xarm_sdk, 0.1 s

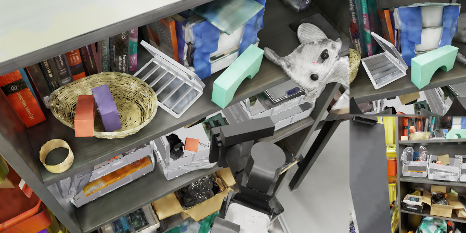R 558 -57 419, 92 35 -19, 35 -94 -1, 48. Camera 146 0 1134, 53 6 -85, 11 -99 0
arm.set_servo_cartesian([558.1, -56.8, 418.6, -177.0, -79.0, 17.6])
arm.set_gripper_position(557)

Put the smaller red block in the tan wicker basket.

arm.set_servo_cartesian([541.0, -61.5, 363.9, -176.0, -75.7, 18.1])
arm.set_gripper_position(617)
